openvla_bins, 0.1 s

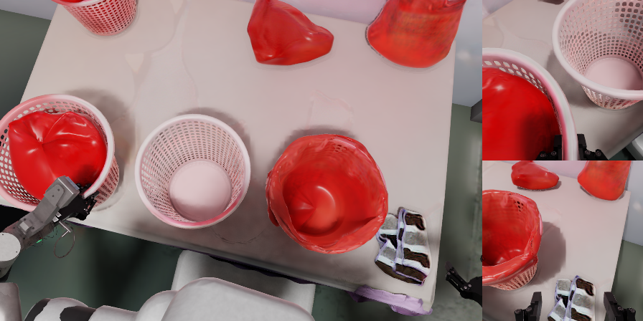R 470 216 924, -15 -59 79, 98 -17 6, 70. L -354 73 1052, 43 -39 81, 70 72 -3, 17. Camera 1355, 0 -28 -96

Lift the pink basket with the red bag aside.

128 128 128 128 128 128 255 131 122 132 129 131 128 0
